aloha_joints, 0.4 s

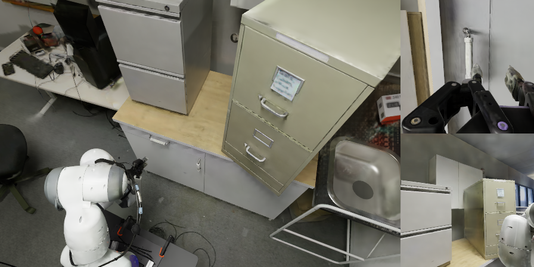R joints 4 21 28 -152 -142 112 76, 500 186 -63, 93 -5 -35, -35 3 -94, 28. Camera 97 -355 1103, 51 24 -83, 42 -91 0
[0.073, 0.371, 0.485, -2.656, -2.481, 1.949, 1.329, 0.36]

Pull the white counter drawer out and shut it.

[0.048, 0.555, 0.396, -2.308, -2.544, 2.127, 1.185, 0.51]
